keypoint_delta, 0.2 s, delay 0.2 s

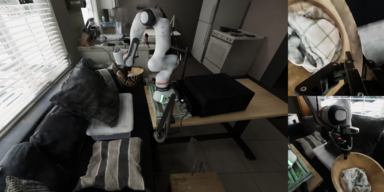R -185 699 1283, 15 96 25, -19 28 -94, 15. Camera 1078, 0 59 81, 100 0 0

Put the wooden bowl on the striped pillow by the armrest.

R486538548509499490508493521
